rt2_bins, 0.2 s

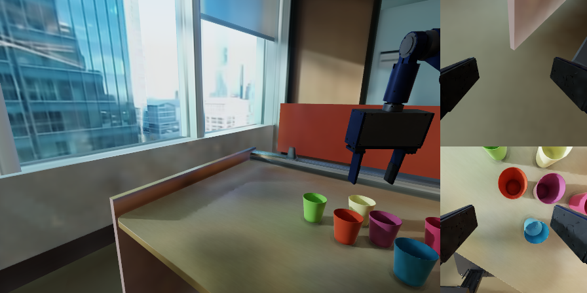R 595 -386 229, 14 1 -99, 0 -100 -1, 86. L 567 384 -516, 74 0 -67, 0 -100 -1, 86. Base. Head 0 13. Camera 99 0 433, 97 0 -24, -1 -100 0

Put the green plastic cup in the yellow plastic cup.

0 128 128 128 128 128 128 0 128 128 128 128 128 128 0 135 128 132 128 128
